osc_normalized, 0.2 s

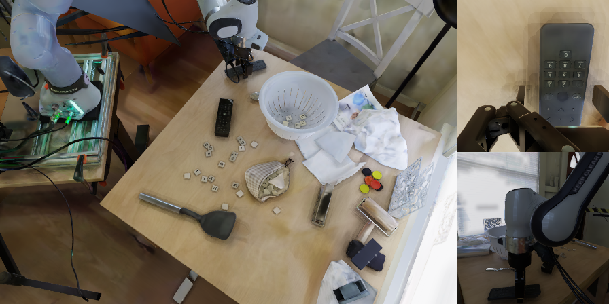R 623 129 16, 0 0 -100, -31 95 0, 73. Camera 507 -764 1034, 3 45 -89, 100 -7 -1

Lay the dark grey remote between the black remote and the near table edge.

[0.006, 0.003, -0.004, 0.002, -0.007, -0.003, 0.22]
